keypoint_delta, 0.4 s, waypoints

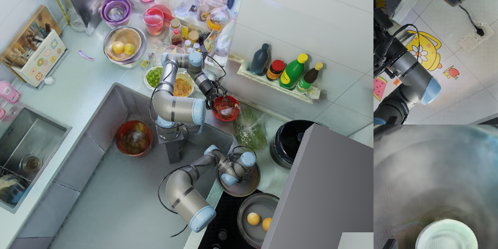R 314 1762 336, 0 100 0, 29 0 96, 88. L 197 1496 640, 57 0 -82, 61 -67 42, 88. Camera 1824, 0 94 34, 100 0 0

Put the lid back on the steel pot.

R499505500501500504499500495 L500500500
